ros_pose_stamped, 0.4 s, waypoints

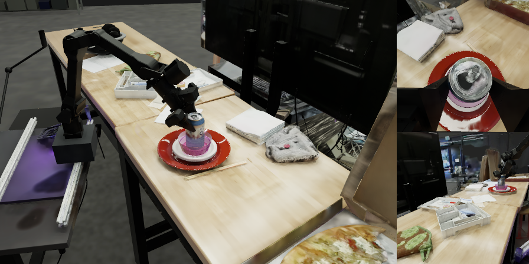R 449 -187 118, 60 -26 -76, -40 -92 0, 56. Camera 312 -1167 718, 13 83 -54, 99 -15 0
pose: {position: {x: 0.4485, y: -0.1868, z: 0.1181}, orientation: {x: 0.919, y: -0.190, z: 0.339, w: 0.070}}
gripper: {position: 0.0561}

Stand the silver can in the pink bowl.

pose: {position: {x: 0.4478, y: -0.1865, z: 0.1117}, orientation: {x: 0.920, y: -0.190, z: 0.337, w: 0.070}}
gripper: {position: 0.0858}
